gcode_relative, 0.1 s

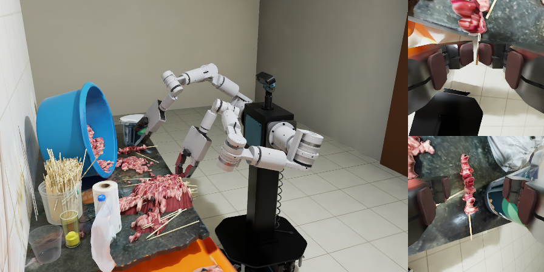R 696 -334 882, 47 -51 -72, -8 -84 54, 101. L 523 47 767, 42 -11 -90, 25 -94 23, 14. Base. Head 0 26. Camera 883 1755 1640, -26 -90 -34, -96 28 0

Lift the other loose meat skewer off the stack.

T1 G91 G1 X0.0 Y0.0 Z0.0 A0.0 B0.0 C0.0 S100.9
T2 G91 G1 X-1.1 Y0.3 Z0.3 A0.0 B0.0 C0.1 S12.3
